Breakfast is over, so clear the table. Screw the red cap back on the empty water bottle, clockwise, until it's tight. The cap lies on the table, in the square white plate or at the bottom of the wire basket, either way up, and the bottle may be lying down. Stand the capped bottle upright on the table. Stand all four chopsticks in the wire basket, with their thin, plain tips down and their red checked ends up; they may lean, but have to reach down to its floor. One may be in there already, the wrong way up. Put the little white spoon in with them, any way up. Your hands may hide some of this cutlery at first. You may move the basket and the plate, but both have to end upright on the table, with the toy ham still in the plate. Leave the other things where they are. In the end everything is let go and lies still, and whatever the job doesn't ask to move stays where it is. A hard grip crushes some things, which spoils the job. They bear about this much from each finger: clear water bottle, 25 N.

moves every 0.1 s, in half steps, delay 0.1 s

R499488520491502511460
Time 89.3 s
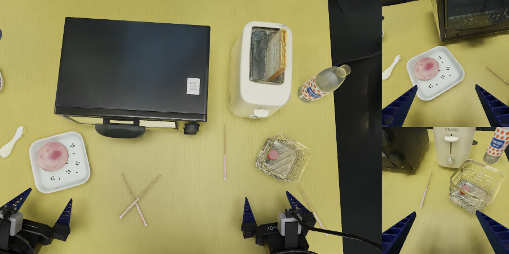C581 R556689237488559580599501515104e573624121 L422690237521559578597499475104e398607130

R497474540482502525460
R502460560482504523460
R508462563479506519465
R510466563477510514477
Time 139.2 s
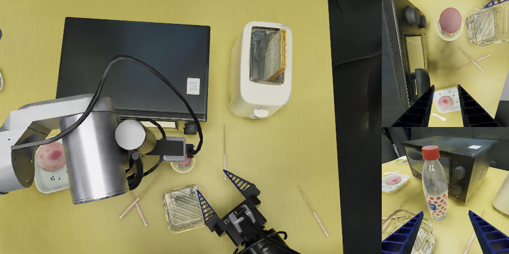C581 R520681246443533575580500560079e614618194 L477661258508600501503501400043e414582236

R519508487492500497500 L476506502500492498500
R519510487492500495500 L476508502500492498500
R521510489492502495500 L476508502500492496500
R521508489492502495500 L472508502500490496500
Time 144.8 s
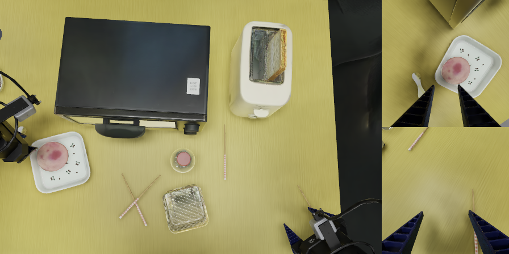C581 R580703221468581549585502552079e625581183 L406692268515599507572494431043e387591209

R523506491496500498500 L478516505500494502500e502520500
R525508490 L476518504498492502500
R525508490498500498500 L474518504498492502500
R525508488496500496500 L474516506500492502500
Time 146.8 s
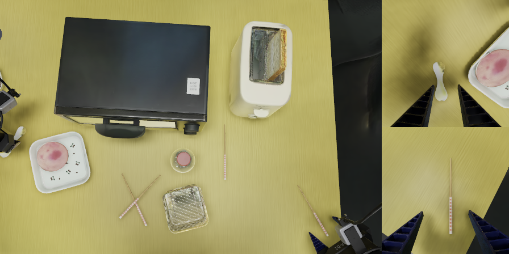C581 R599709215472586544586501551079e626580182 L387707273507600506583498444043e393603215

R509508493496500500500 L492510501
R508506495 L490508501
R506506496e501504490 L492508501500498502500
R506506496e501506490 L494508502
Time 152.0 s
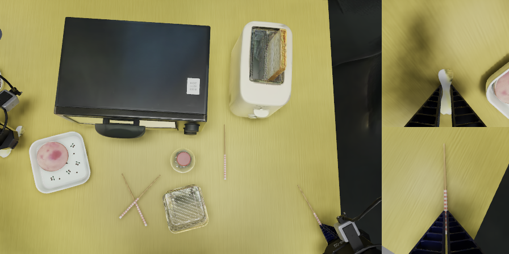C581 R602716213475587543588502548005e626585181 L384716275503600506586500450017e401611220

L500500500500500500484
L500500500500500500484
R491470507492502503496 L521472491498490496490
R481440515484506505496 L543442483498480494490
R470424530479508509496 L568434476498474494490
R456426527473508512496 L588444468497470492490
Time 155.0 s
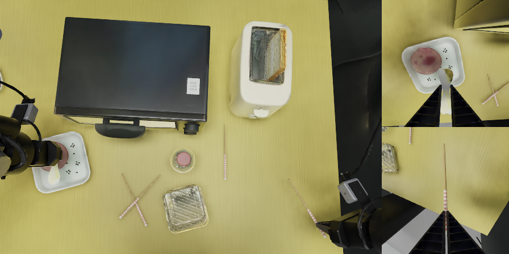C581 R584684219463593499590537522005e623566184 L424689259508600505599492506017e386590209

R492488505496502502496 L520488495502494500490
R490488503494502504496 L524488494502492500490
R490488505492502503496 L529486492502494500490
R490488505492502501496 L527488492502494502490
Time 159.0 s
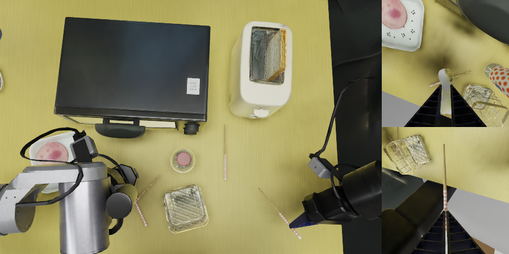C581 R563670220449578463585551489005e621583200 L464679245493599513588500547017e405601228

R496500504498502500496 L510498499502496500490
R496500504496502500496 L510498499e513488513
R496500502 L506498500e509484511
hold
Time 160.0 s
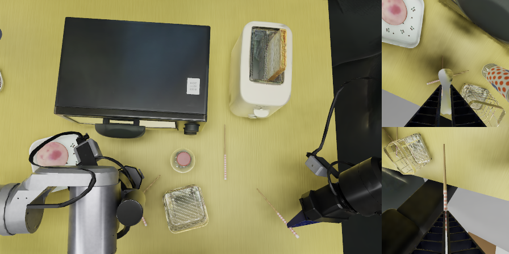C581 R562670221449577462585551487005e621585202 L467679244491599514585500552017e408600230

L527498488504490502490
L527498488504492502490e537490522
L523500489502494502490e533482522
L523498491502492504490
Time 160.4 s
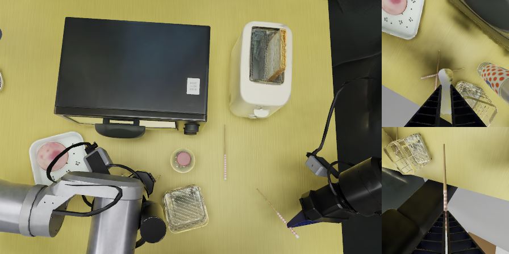C581 R562670221449577462585551487005e621585202 L473679242488598516581500558017e416602235

L525498490502490504490
L527498490504490502490
L525498492504490502490e541482519
L527498492504490502490e545472521
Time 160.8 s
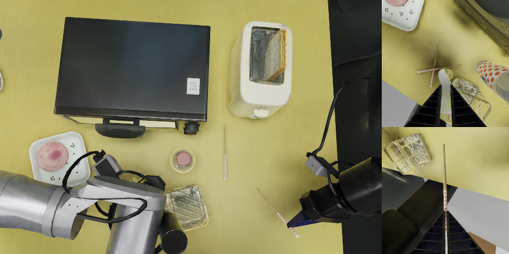C581 R562670221449577462585551487005e621585202 L478679239485598516576501565017e423601238

L524498494504490504490
L525498490502490504490
L525498490504490504490
L527496490504490502490e547474513
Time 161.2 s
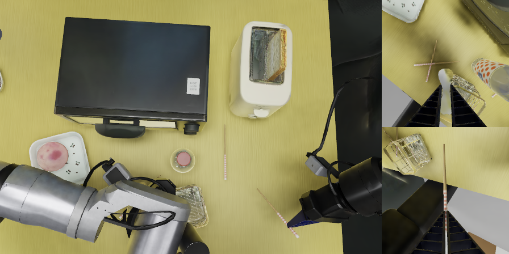C581 R562670221449577462585551487005e621585202 L483678237481597517571501571017e432599241

L527498490504490502490e549464513
L524496496504490504490
L525498492502490504490
L524496494504490502490
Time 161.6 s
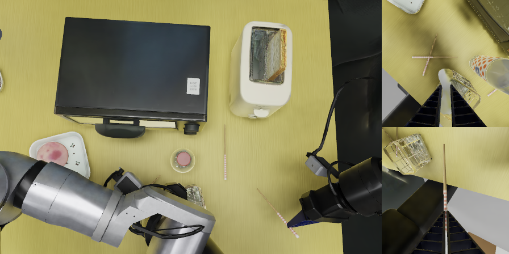C581 R562670221449577462585551487005e621585202 L488678235478596517565501576017e442595243

L527496492504490502490e546472503
L527498490504488502490e550466503
L526496496506490504490
L525498490502490504490
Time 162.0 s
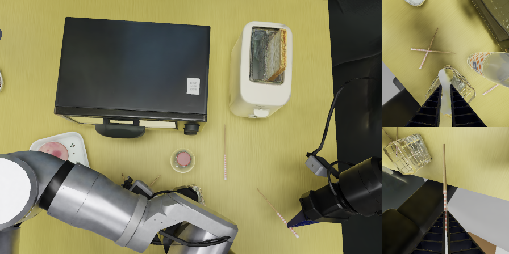C581 R562670221449577462585551487005e621585202 L494677232475595518558500581017e451592244

L527498490502490502490
L516498495502494500490e530474498
L510510499502496500490e524476498
L506520504
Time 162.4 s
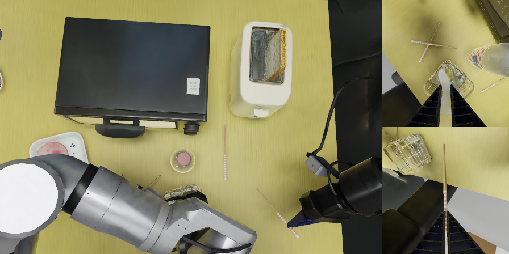C581 R562670221449577462585551487005e621585202 L498677230473595517553500584017e458590243

L510526497502496502490
L510528497
L510528497502496502490
L506520496
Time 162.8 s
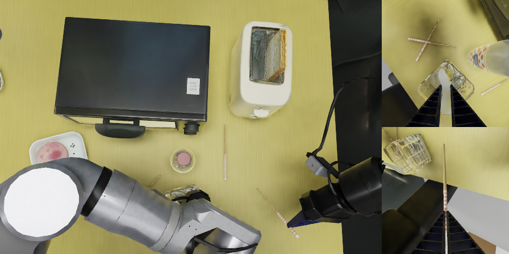C581 R562670221449577462585551487005e621585202 L500682230471594518551500586017e462592242

L502522498
L500528502
L498530500
L500530500
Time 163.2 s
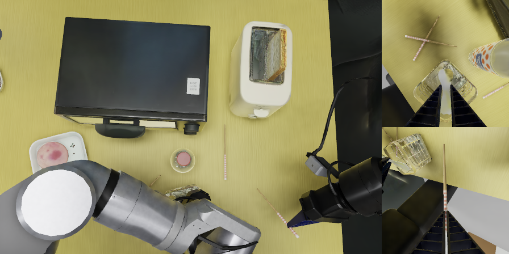C581 R562670221449577462585551487005e621585202 L500687230471594518550499586017e463595241

L500530500
L500528500
L500524500
L500516500
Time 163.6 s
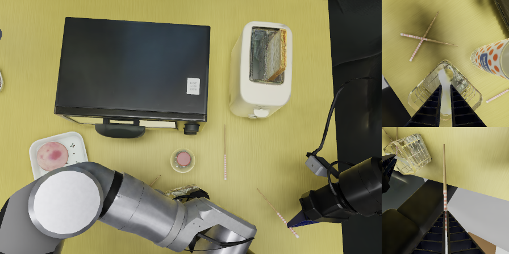C581 R562670221449577462585551487005e621585202 L500693230470594518550499586017e464598241

L500514500
L500518500
L500518498
L500516498
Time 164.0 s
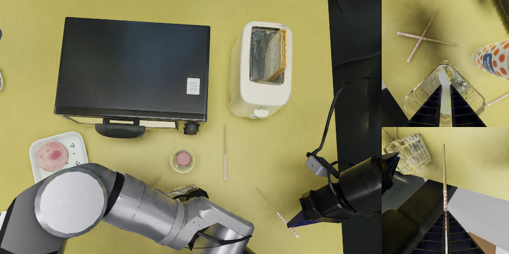C581 R562670221449577462585551487005e621585202 L500696230470594518550499586017e464600240

L500516500e492522495
L500514500e490524495
L500512498
L502510500
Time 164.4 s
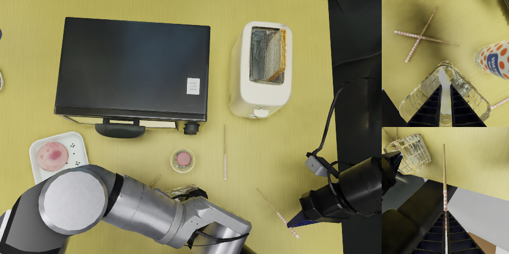C581 R562670221449577462585551487005e621585202 L500699230470594518550500586017e463603240

L500510500
L500510500
L500512500
L500512498
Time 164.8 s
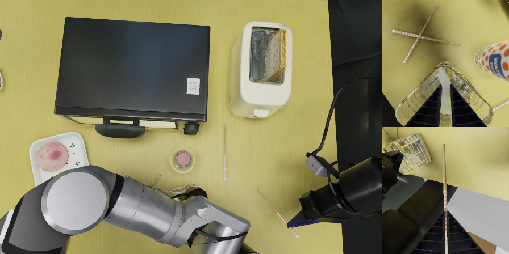C581 R562670221449577462585551487005e621585202 L500701231470594518550499586017e463605239

L500510498e492520495
L502510500e490522495
L502510498
L500510500
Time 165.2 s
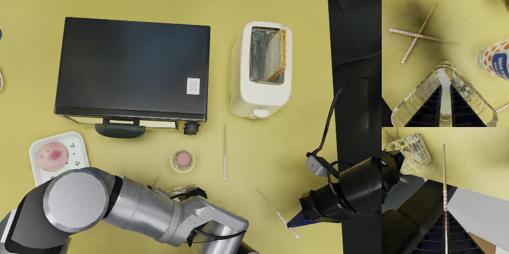C581 R562670221449577462585551487005e621585202 L500703231470594518550500586017e463608238

L500510500
L500508500
hold
hold
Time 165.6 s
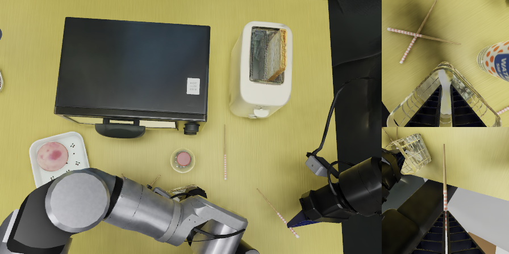C581 R562670221449577462585551487005e621585202 L500704231470594518550500586017e463609238

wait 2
R496498500 L502488498500500500515
R492498501 L500476498500500500515
R488498501 L500468500500500500512
R488498499498498500496 L500468502
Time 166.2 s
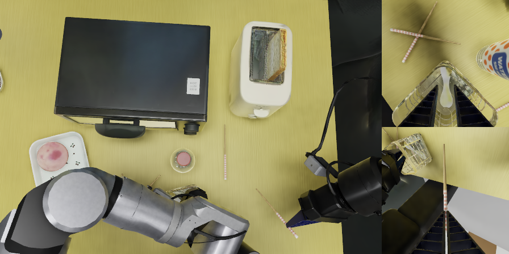C581 R561670221448577461585551487005e621585202 L500701230470594518551500586030e462607239

R488498499 L502468500
R488498499 L502470500
R494500500 L500480500
R492500499 L496480504
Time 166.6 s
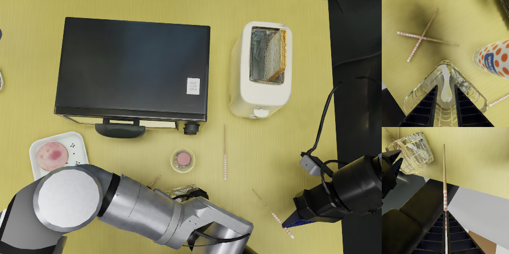C581 R558669221449576460585551487005e620585203 L500696230470594518551500586031e462604240

R490498501498500500496 L492474503500502498500
R486498499e493494514 L494470506500504498500
R486498499e493490514 L492470503e493466510
R488498499 L492470505500504500500e495464510
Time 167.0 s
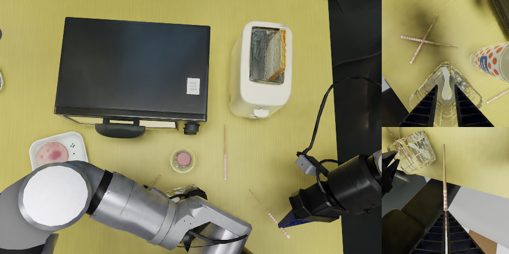C581 R556669221449576460585550486005e619585205 L499691231471594518552500586031e460601241

R488498499498498500496 L491470507500506500500
R492498499 L496480502
R490498501 L487490507500508498500
R486498501498500500496 L477496511500514498500
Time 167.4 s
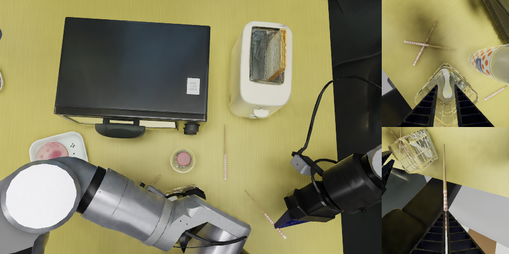C581 R554668221449575458585550487005e618585206 L497687232472594518555500584031e458596242

R482496499 L473498514500516500500
R482496499498500500496 L473498512500516500500
R482496499 L475496512500514498500
R480496499498498500496 L475500510500516498500
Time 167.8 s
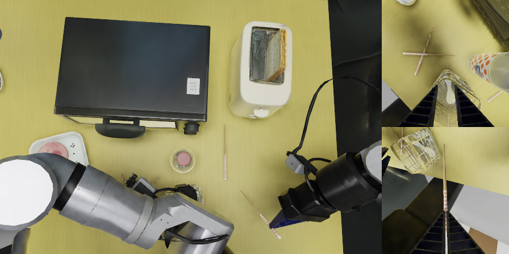C581 R550668221449575457585550485005e618586208 L492686235475595521564499577031e451594243

R478496499496498500496e489496521 L475504510502518498500
R478496499e487494521 L473504508502520498500
R482496503498498498496 L478504507500518498500
R478494499496498500496 L476506504500518498500
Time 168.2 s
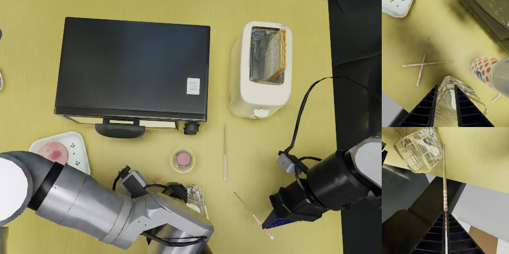C581 R546667221450574455586549485005e616586211 L487687237480595525573497568031e445592244

R474494498 L476510504502522496500
R472494500496500500496 L474512502502524496500
R482496501 L482506499500514498500
R484496499 L484506499502514500500
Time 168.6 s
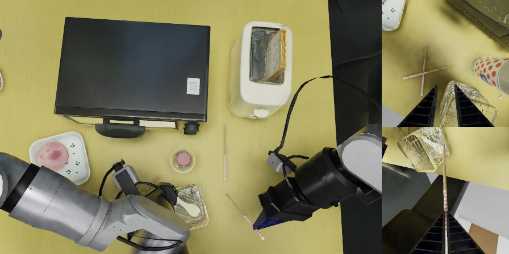C581 R541665220450573453586549484005e614587215 L483689239486595529582494556031e438591243

R478494499496500500496 L484510501504522498500e462520491
R472492498 L476514496504524498500e449528487
R484496501498498500496e487494517 L484508493500512498500
R484496501498498500496e487492517 L486508493502512498500
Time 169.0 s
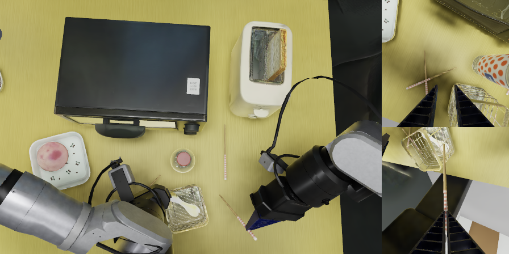C581 R537664220450572451586548483005e612588217 L480691239492594534589492544031e431594242

R478496501496498498496 L486512497504520496500
R472494500 L480516493504524498500e451526481
R484496501 L486508495502514500500e459532481
R482496501498500500496 L489510489502510498500
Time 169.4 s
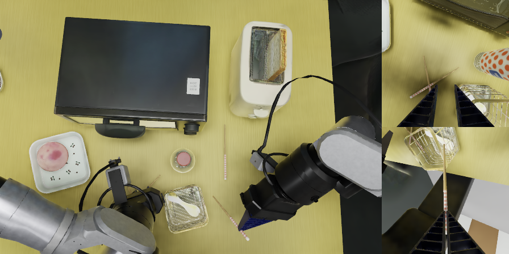C581 R533663220452571449587547483005e609587221 L477693239498593537594489531031e424597239

R474494498496500500496 L490510493506518496500
R472492500496498502496 L481516487504524498500
R484496501 L489510491502514500500e458528473
R484496501498500500496 L489510491502512500500e452538467
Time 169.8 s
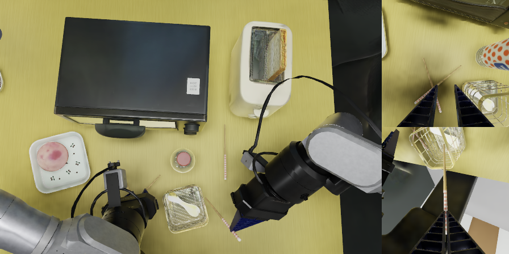C581 R528662220452570447587547483005e606588224 L475695238505591541597487518031e418599236

R476496500e483492519 L491512489504518496500
R470494500496500500496e476492522 L485514487506522496500
R484498501 L489510489504512498500e464522470
R486506501 L489512487504514500500e459530459
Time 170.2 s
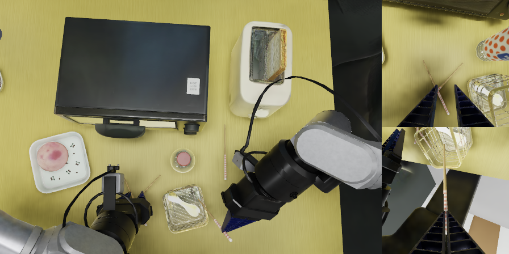C581 R523661220452569445587546482005e603588227 L473697237512589543599485505031e410604230

R482514501 L489514487508522499500
R480514501498498500496 L487514483506520498500
R488518501 L487514481504518498500e459514455
R492526501 L489514483506520498500e453518447
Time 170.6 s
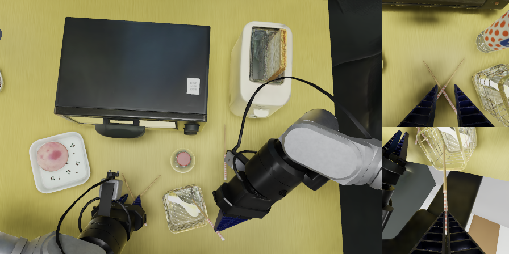C581 R520663220452568444587546482005e600590229 L471700235519587546598484489031e403608224

R492530499 L485516483508520499500
R496518500 L491510491504512500500
R496518500 L487512489504512502500
R494526500 L491512489508520501500e465510448
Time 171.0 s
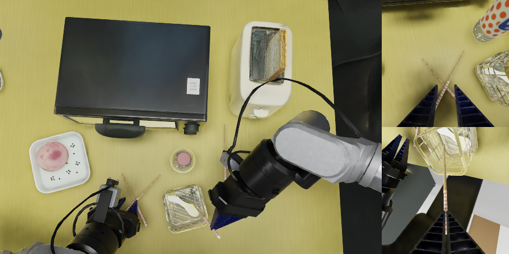C581 R518668220452568444587546482005e598593230 L469702232526584547596484476031e396609216

R492530499 L483518483508520501500e458512435
R496518500 L487510489504508498500
R496518500 L489510491506510500500
R494522502 L493510491508516501500
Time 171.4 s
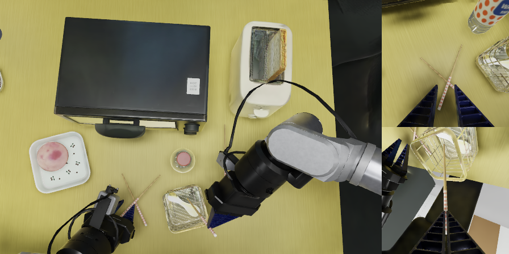C581 R517672220452568444587546482005e596595231 L468704230532582548592485464031e391611207

R494524500 L487516483506516502500e479502458
R494522500 L489512487506514500500e479504456
R496520500 L489510489506512500500
R496518500 L490508493506512502500
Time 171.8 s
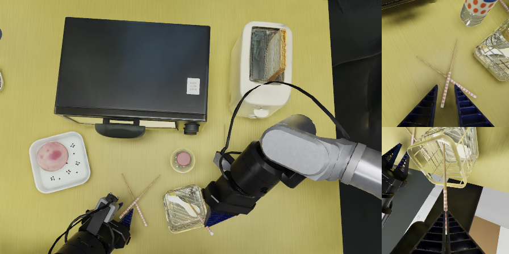C581 R516676220452568444587546482005e595598231 L466707227538579548587488452031e388611201

R496518500 L491510491506510502500
R496516500 L493508491506510500500e490502473
R498514500 L493508489504510500500e490500471
R498512500 L492506495504508500500
